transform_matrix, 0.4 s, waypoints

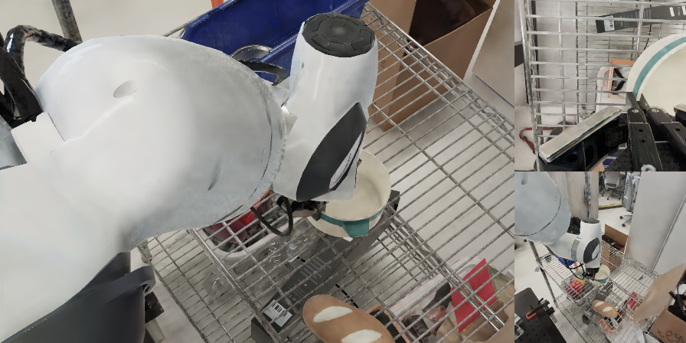R 611 100 89, 1 0 -100, 99 13 1, 3. Camera 301 -232 892, 29 45 -85, 84 -54 0
matrix: -0.129 0.992 0.012 0.611 0.992 0.129 -0.002 0.100 -0.003 0.012 -1.000 0.089; gripper: 0.003

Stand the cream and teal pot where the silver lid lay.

matrix: -0.136 0.990 0.043 0.567 0.991 0.136 0.012 0.187 0.006 0.044 -0.999 0.088; gripper: 0.000
